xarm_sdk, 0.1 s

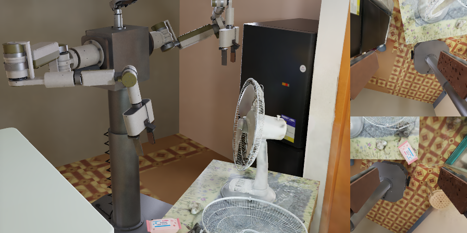R 448 -372 405, 10 14 -98, 15 -98 -13, 84. L 411 375 598, 2 2 -100, -2 -100 -2, 84. Camera 1333 -1477 1042, -53 78 -34, 83 56 0
right.set_servo_cartesian([448.4, -371.9, 404.9, -172.7, -7.0, 7.7])
right.set_gripper_position(850)
left.set_servo_cartesian([410.9, 375.0, 597.6, -179.1, -1.2, -1.2])
left.set_gripper_position(849)

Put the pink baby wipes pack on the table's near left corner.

right.set_servo_cartesian([467.9, -356.6, 349.0, -169.7, -10.5, 11.7])
left.set_servo_cartesian([410.9, 375.0, 597.6, -179.1, -1.1, -1.2])
